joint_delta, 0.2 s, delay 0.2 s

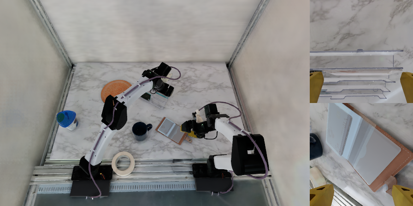R joints 4 76 32 -37 -41 13, 197 -183 59, 8 66 -75, -9 -74 -66, 63. L joints -39 140 132 -54 -3 -6, 455 -64 110, 38 -26 -89, -54 -84 1, 84. Camera -160 16 970, 51 -3 -86, -2 -100 2

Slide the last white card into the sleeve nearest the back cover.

R492522505501502474461 L500519547463498497494
